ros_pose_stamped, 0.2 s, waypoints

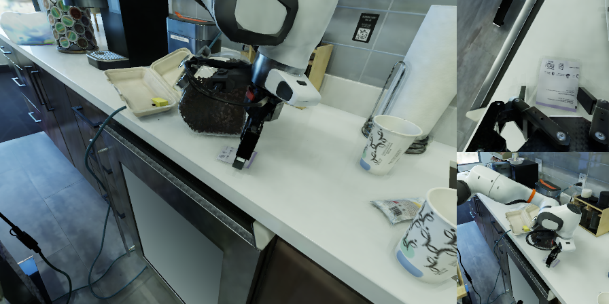R 542 -448 12, -14 17 -98, 87 49 -4, 82. Camera 204 -677 303, 65 51 -57, 66 -75 8
pose: {position: {x: 0.5418, y: -0.4476, z: 0.0123}, orientation: {x: -0.505, y: -0.856, z: -0.038, w: 0.103}}
gripper: {position: 0.0824}

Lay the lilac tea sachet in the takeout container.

pose: {position: {x: 0.5492, y: -0.4438, z: 0.0063}, orientation: {x: -0.495, y: -0.863, z: -0.050, w: 0.091}}
gripper: {position: 0.0831}
